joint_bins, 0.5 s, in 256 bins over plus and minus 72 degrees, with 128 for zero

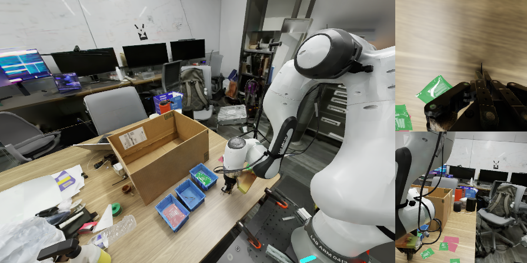R joints -42 33 28 -147 -86 164 58, 364 20 14, 0 1 -100, -16 99 1, 3. Camera 99 395 738, 65 -47 -59, -62 -79 -5

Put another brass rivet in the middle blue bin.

113 113 146 117 162 128 99 0
